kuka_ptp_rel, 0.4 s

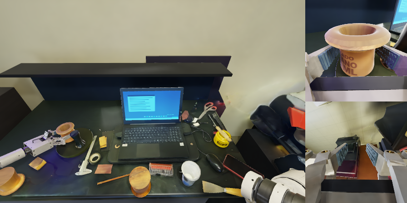R joints 162 -88 17 121 100 -136 -130, 213 -357 90, -20 -45 -87, 97 -24 -9, 44. L joints -116 -82 70 -84 -63 57 64, 672 475 69, 82 -47 -31, -50 -87 0, 72. Base. Camera 168 -1 676, 79 -2 -61, -2 -100 0

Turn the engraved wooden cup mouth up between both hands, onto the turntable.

R: GRIP(44.1)
L: PTP_REL {A1 0.00, A2 0.00, A3 0.00, A4 0.61, A5 -0.34, A6 -0.25, A7 0.67}
L: GRIP(30.3)
